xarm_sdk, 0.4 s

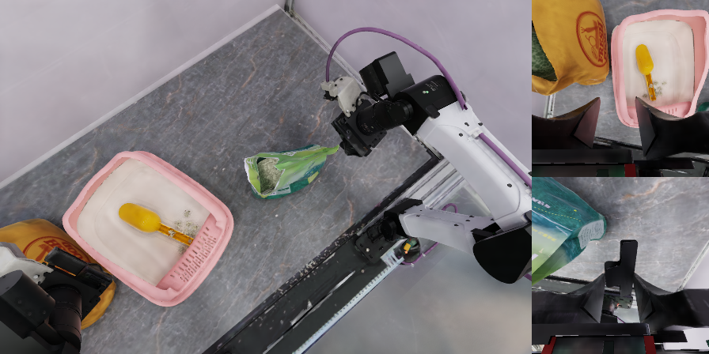R 226 -329 156, 33 11 -94, 17 -98 -6, 46. L 320 282 264, 66 15 -73, 23 -97 0, 55. Camera 147 -2 801, 21 -16 -96, -62 -78 0
right.set_servo_cartesian([226.0, -329.4, 156.2, -176.3, -19.9, 8.3])
right.set_gripper_position(475)
left.set_servo_cartesian([319.5, 282.0, 263.8, 179.7, -42.9, 13.2])
left.set_gripper_position(569)

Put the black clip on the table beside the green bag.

right.set_servo_cartesian([275.7, -343.9, 91.3, -179.0, -17.1, 1.5])
right.set_gripper_position(0)
left.set_servo_cartesian([319.5, 282.0, 263.7, 179.7, -42.9, 13.2])
left.set_gripper_position(580)
